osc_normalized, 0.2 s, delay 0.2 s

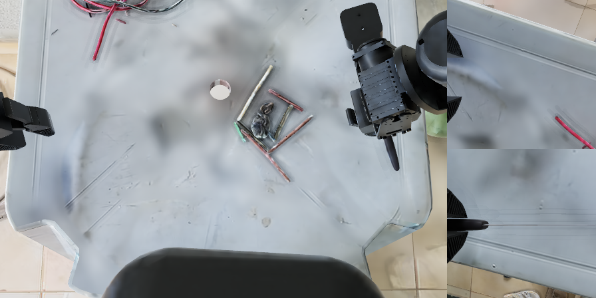R 342 -262 55, 2 -30 -95, 21 -93 30, 14. L 315 265 108, 10 -29 -95, 29 -91 31, 41. Camera 138 10 851, 20 -2 -98, -1 -100 2

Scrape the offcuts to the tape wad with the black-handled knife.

[0.019, -0.029, -0.054, -0.019, 0.002, -0.007, 1.00, 0.000, 0.000, 0.000, 0.000, 0.000, 0.000, 0.10]
